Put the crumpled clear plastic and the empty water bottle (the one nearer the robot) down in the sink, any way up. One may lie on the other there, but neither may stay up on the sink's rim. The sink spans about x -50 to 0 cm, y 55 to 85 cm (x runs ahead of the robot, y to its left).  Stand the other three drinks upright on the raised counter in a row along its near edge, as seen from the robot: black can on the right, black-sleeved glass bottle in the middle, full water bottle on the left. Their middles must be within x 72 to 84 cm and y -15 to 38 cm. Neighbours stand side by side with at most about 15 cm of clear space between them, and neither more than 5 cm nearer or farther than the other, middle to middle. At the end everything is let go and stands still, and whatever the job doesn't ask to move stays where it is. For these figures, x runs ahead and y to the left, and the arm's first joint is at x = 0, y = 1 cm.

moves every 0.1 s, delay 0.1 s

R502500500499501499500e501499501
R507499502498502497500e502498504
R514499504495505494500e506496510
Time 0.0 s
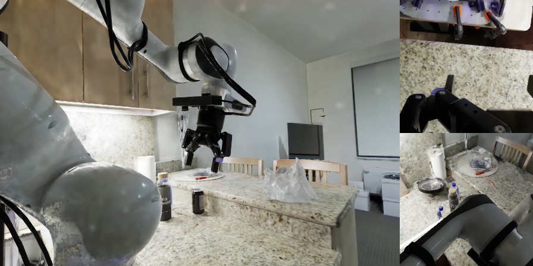C498 R499520376474596489425487565088e439442294

R525497507492508490500e510493516
R535495513490510486500e514490525
R544493519488512483500e519487532
R552491525487514479500e524486539
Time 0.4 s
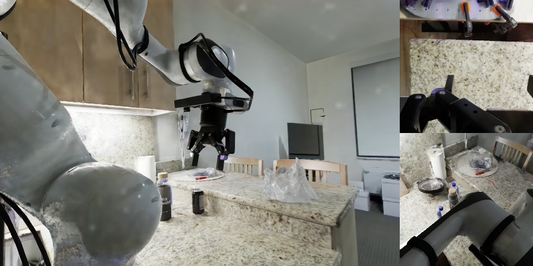C498 R505519376482597484429498571088e441441297

R558490531487516477500e528485546
R563489537488517474500e532486551
R565489544489518472500e535488555
R567488552492518471500e538491558
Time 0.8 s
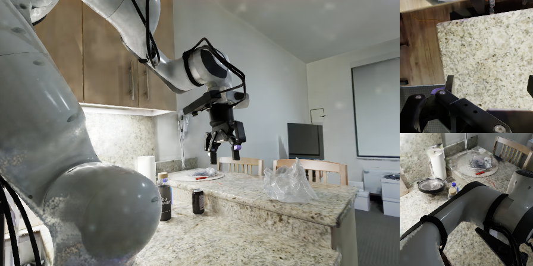C498 R517517382499597475441520578088e446438305

R567489560495518470500e540494560
R566490567498518469500e542498560
R564491573502517469500e544502560
R561493578506515470500e545506559
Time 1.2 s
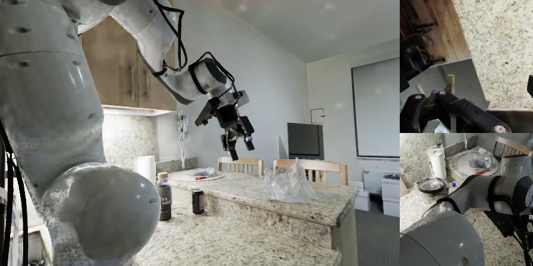C498 R537514399527590466467542585088e457436321

R557495582509514472500e545510557
R552497584512513474500e544514555
R546499586515512476500e543517553
R540501586517511478500e541520549
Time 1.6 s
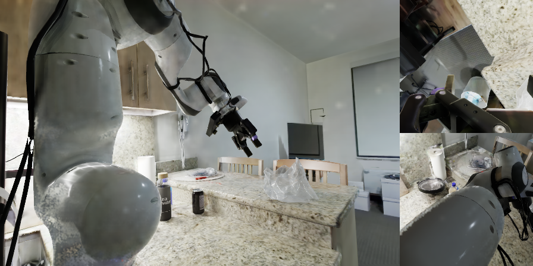C498 R551513418546583468489542590088e467437334

R536503583519510480500e540522545
R533504577520509483500e538523540
R531504570521508486500e535523535
R527504562520508489500e531522530
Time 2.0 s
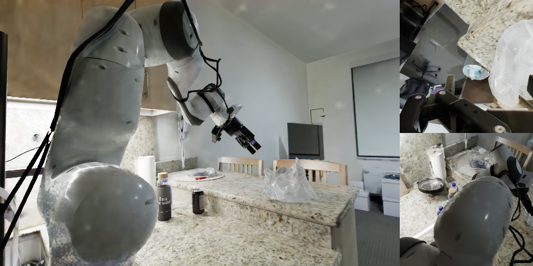C498 R561514444562575477507524597088e477443348

R524503554518507491500e527521526
R520502545516506493500e523519521
R516501537513504495500e518515516
R512499526510503497500e514511511
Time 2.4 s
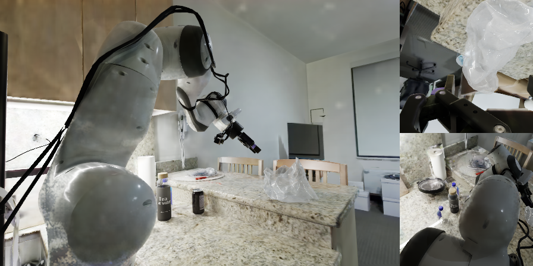C498 R565516457568572484514509599088e484448355

R509497517506501498500e509507506
R507496510504501499500
R506496507503500499500
R505496505
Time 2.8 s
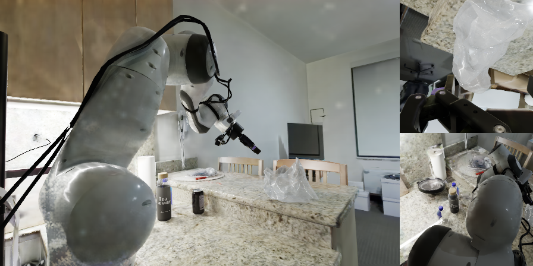C498 R567517462569571487516502599088e486451357

R504497504
R504498503
R503499502
R502500502
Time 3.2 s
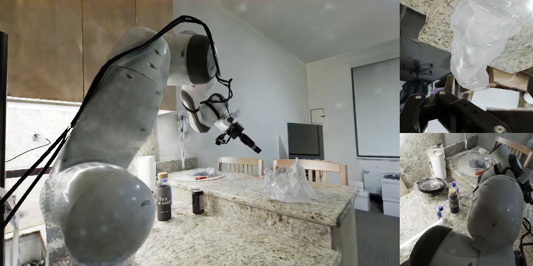C498 R568516463569571488516501599088e487451357

hold
hold
hold
hold
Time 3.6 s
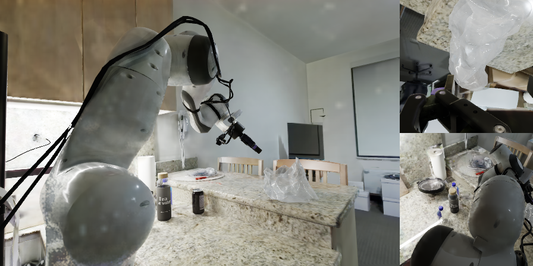C498 R569516464570571489516500599088e488451358

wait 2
R510510497
R520521494
R527528492500499500500
R532535490
R532535490
R528532491
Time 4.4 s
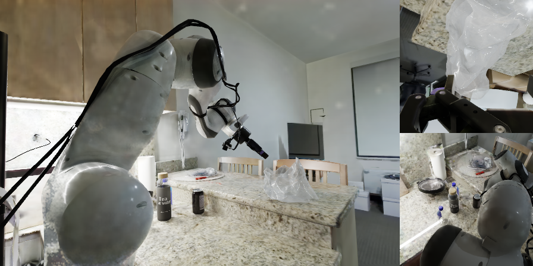C498 R576523463569571489516500599088e491453358

R519523493
R515518494
R512514495
R511512496
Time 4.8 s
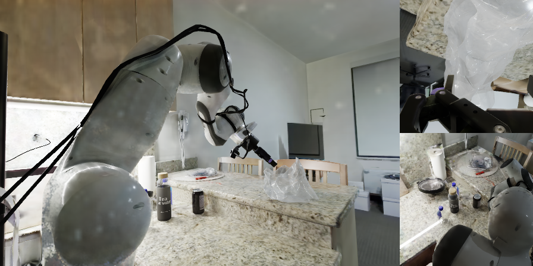C498 R583531461569571489515500599088e495456359

R511511496
R510510496
R509509497
R507506497
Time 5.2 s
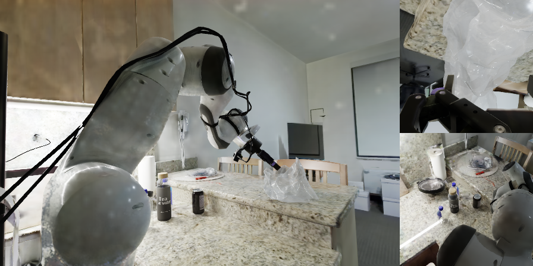C498 R586534460569571489515500599088e496457360

R507505498
R507505498
R508505498
R507504498
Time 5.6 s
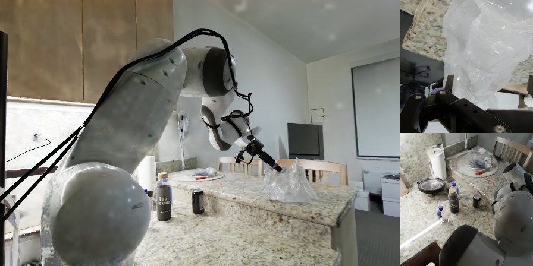C498 R587536460569571489515500599088e497458360

R506503499
R504501499
R503500499
R503500499
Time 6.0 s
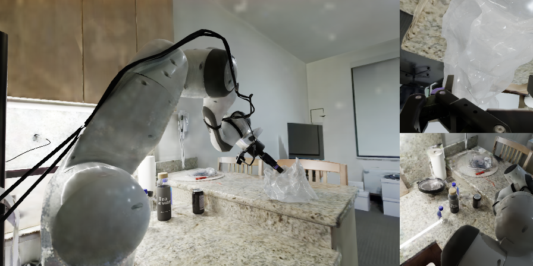C498 R588537460569571489515500599088e498458360

R502500499
R502500499
hold
hold
hold
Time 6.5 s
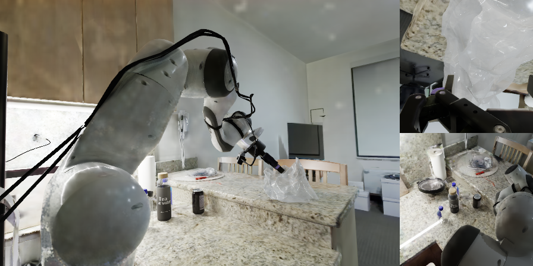C498 R589537459569571489515500599088e498458360

hold
hold
hold
hold
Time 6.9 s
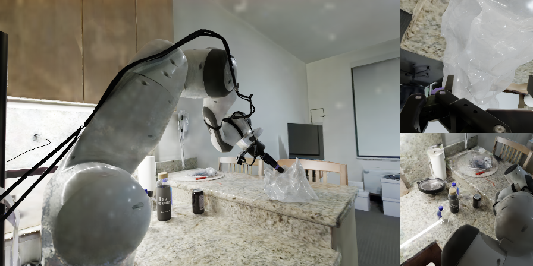C498 R589537460570571489515500599088e498458360

hold
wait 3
R500499500500500500460
R500499500500500500460
R500499500500500500460
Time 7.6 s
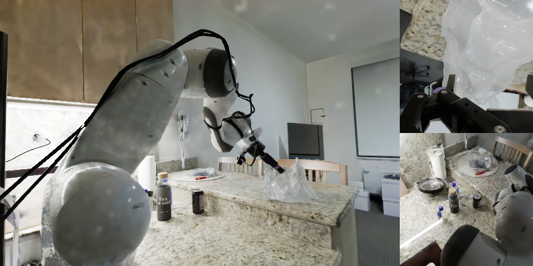C498 R589537460570571489515500599080e498458360

R500499500500500500460
R500500499500500500460
R499500499499500500460
R499500499499500500460
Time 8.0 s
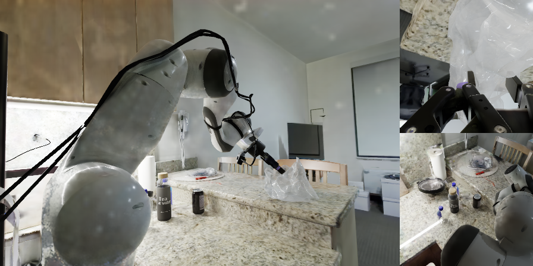C498 R589537460570571489515500599038e498458360

R499500499499500500467
R499500499499500500477
R499500499499500500481
R499500499499500500483
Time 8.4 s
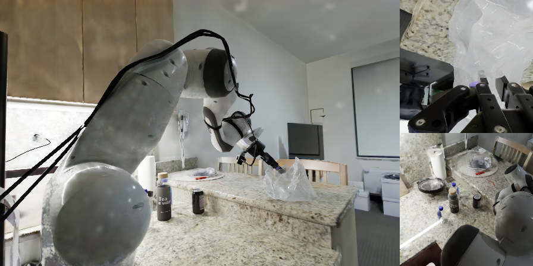C498 R589537460570571489515500599017e498458360

R500500499499500500483
R500500499499500500483
hold
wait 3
R489493507501496501490
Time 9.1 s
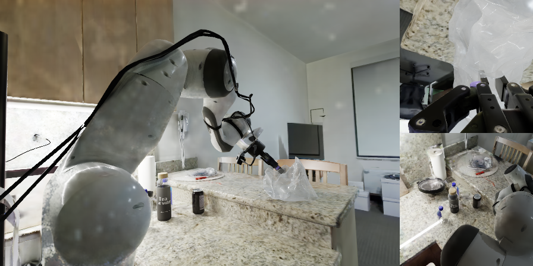C498 R589537460570571489515500599016e497458360

R478486514502492502490
R475483516503491502490
R468479519504489503490
R463479519504487504490
R459479520505486505490
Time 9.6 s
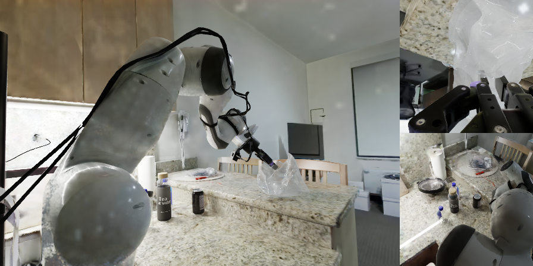C498 R583533465570571495508499600016e496456360

R466484514504489505490
R465484513504488505490
R464485514504487506490
R460484517505486506490
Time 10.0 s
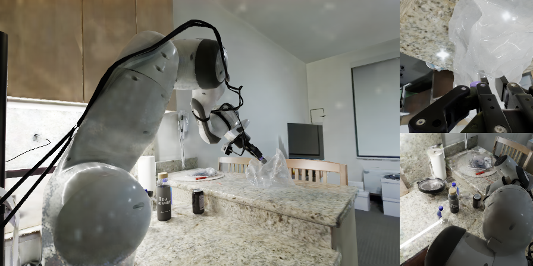C498 R573527472568573505496497600016e492453358

R467487512504489505490
R465487512505489505490
R463487514505488506490
R459486517505486506490
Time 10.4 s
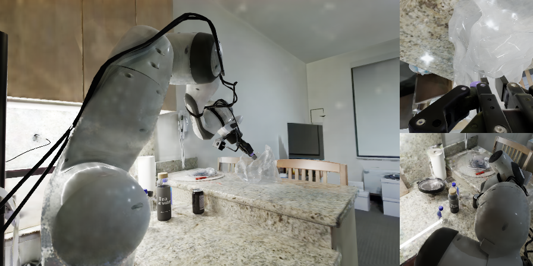C498 R565523477565574513487494599016e489451356

R467488512504489505490
R465487512505488505490
R463488513505487506490
R459487516505486506490
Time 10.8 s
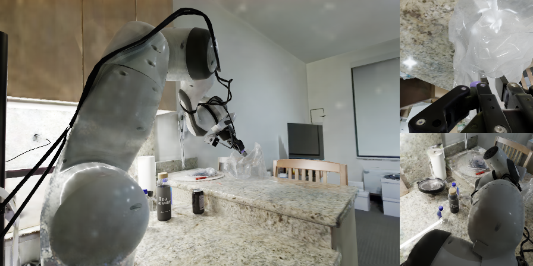C498 R555519483561576523476490597016e487449354

R467489511504489505490
R465488512505489505490
R463488513506488506490
R459487515506486506490
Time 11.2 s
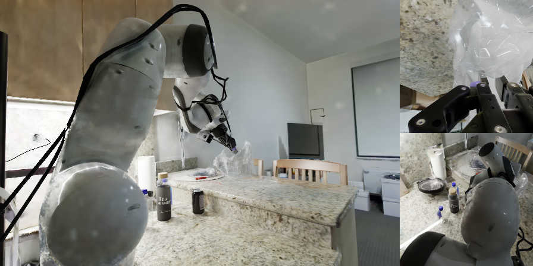C498 R543516490553578533464485592016e485447353

R467489510505489505490
R465489510505489505490
R463488512506488505490
R458487514506486506490
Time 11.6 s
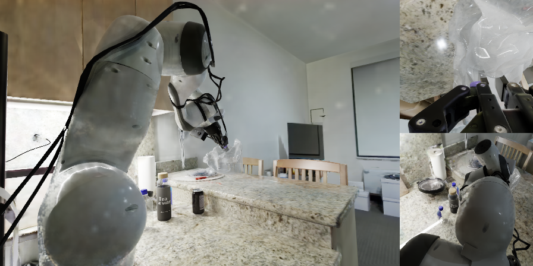C498 R532513495545579542455480587016e483446352

R467489510506489505490
R466489510506489505490
R464489511506488504490
R459488513507487505490
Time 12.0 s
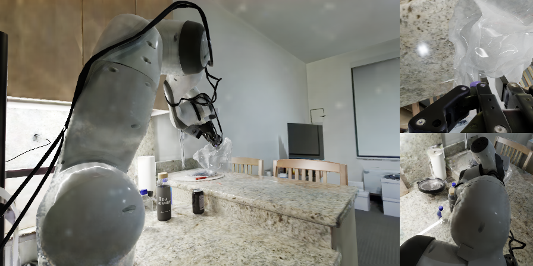C498 R521510500536579550446475580016e482446351

R467489509506489504490
R466489509506489504490
R464489510507489504490
R461489511507488505490
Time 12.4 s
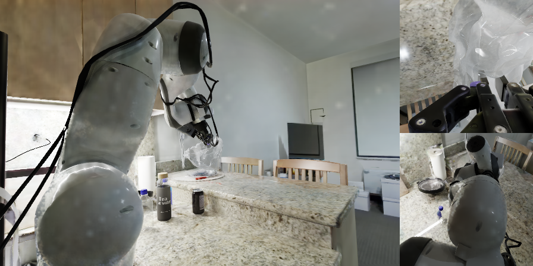C498 R510508504527578557437470572016e481446351

R467490509506490504490
R470492508506491504490
R475493507506492504490
R478494507506492504490
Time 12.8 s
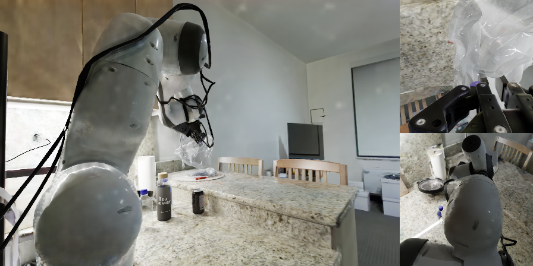C498 R499505508519576562431466564016e481445351

R481495506505493504490
R485495506505494503490
R487495505505495503490
R489496505505496503490
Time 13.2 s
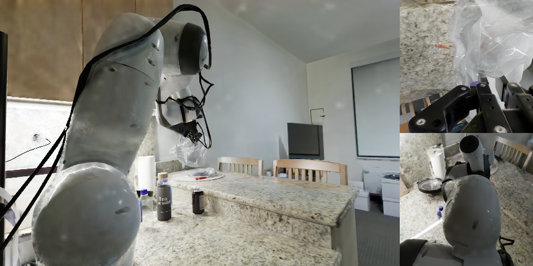C498 R494504509515575565428464559016e481445351

R490496504504496504490
R490496504504497504490
R491495504504497504490
R493495504504497503490
